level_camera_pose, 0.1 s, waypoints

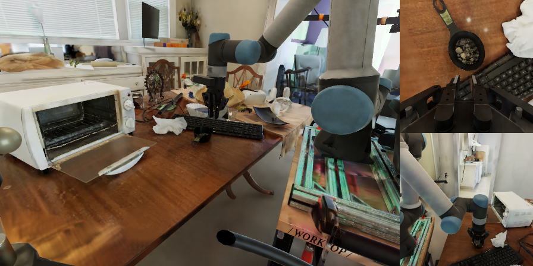R 69 270 797, 0 100 0, -66 0 75, 21. Camera 374, 2 41 91, 100 -4 0
R517567449500600500434500575021

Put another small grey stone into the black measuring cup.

R519568451500600500434500575021
